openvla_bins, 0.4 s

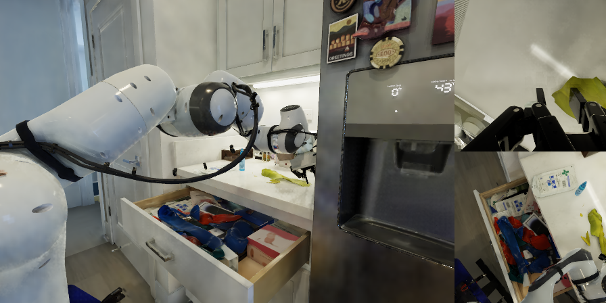R 356 118 931, 39 79 47, -92 30 27, 32. Camera 293, 0 -99 -16

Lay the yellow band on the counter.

119 111 126 128 128 128 109
